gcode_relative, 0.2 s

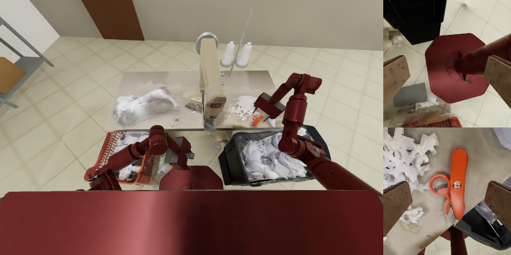R 497 -436 45, -1 0 -100, -76 -65 1, 74. L 214 2 29, -23 -46 -86, -97 17 17, 74. Base. Head 0 63. Camera 81 0 703, 45 0 -89, 0 -100 0

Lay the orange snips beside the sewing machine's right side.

T1 G91 G1 X0.0 Y0.0 Z0.0 A0.0 B0.0 C0.0 S68.2
